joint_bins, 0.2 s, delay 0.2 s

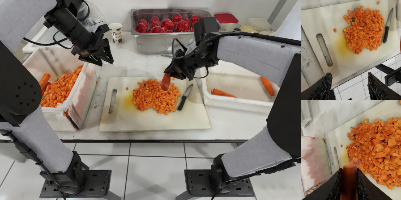R joints 10 88 66 -35 -31 38, 360 -80 165, 37 58 -72, -19 -72 -67, 21. L joints -2 100 103 -84 25 10, 339 149 232, 12 -43 -90, -26 -88 39, 51. Camera -82 -2 562, 61 -1 -79, -1 -100 1

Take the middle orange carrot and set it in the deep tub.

128 128 128 128 129 126 0 118 130 123 137 142 118 186
